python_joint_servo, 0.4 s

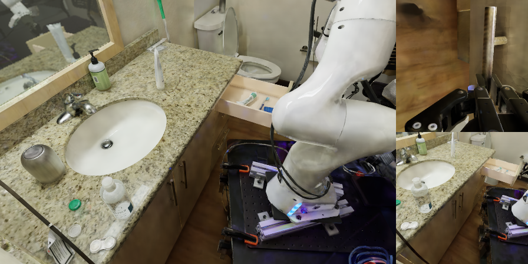R joints -102 31 -14 -126 62 134 -56, 487 -139 -80, 19 50 -84, 33 78 54, 13. Camera -356 276 608, 68 4 -73, 6 -100 0
arm.servo_j([-1.787, 0.544, -0.239, -2.200, 1.082, 2.339, -0.983])
arm.gripper.move(0.013)

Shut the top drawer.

arm.servo_j([-1.796, 0.566, -0.188, -2.186, 1.182, 2.327, -1.028])
arm.gripper.move(0.000)
